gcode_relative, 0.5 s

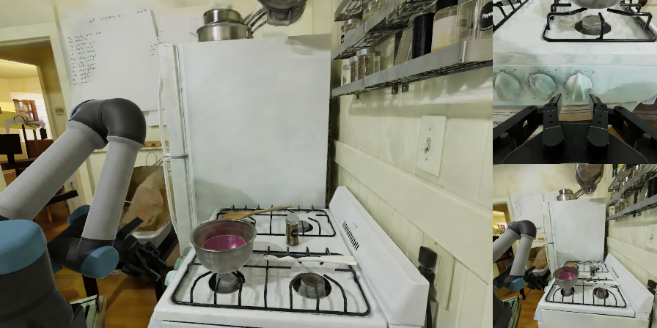R 215 219 -38, 75 -24 -62, -31 -95 0, 42. Camera 372 -487 429, 18 96 -21, 98 -19 -4

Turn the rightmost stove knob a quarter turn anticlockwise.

G91 G1 X-0.8 Y-0.8 Z-1.6 A0.0 B0.0 C0.0 S42.1
